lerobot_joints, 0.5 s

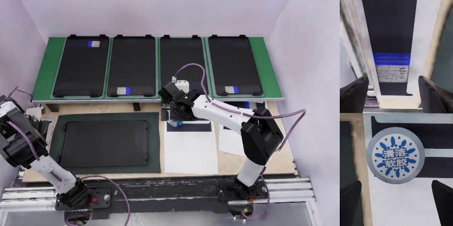R joints 44 98 73 -41 21 42, 297 -68 92, 51 -1 -86, -3 -100 -1, 89. L joints 40 105 68 -50 0 42, 219 522 24, 3 3 -100, -3 -100 -3, 64. Camera -180 19 963, 49 -6 -87, -6 -100 3
{"right_j1.pos": 44.5, "right_j2.pos": 98.4, "right_j3.pos": 72.9, "right_j4.pos": -41.1, "right_j5.pos": 21.2, "right_j6.pos": 41.9, "right_grip.pos": 99, "left_j1.pos": 40.3, "left_j2.pos": 105.0, "left_j3.pos": 68.0, "left_j4.pos": -50.1, "left_j5.pos": 0.1, "left_j6.pos": 42.2, "left_grip.pos": 71}

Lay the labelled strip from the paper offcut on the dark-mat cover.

{"right_j1.pos": 41.2, "right_j2.pos": 105.7, "right_j3.pos": 72.5, "right_j4.pos": -33.1, "right_j5.pos": 19.4, "right_j6.pos": 38.6, "right_grip.pos": 100, "left_j1.pos": 40.1, "left_j2.pos": 108.1, "left_j3.pos": 68.3, "left_j4.pos": -50.4, "left_j5.pos": -0.1, "left_j6.pos": 41.5, "left_grip.pos": 71}
